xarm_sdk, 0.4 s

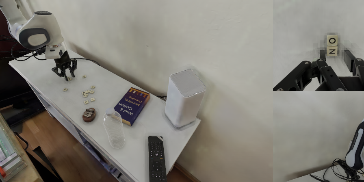R 424 140 21, -1 0 -100, 100 1 -1, 35. Camera 164 -610 563, 53 48 -70, 65 -76 -3
arm.set_servo_cartesian([423.6, 139.9, 20.9, -179.4, 0.0, 90.8])
arm.set_gripper_position(352)

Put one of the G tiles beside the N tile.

arm.set_servo_cartesian([458.0, 116.4, 47.0, -179.7, 0.2, 77.7])
arm.set_gripper_position(349)
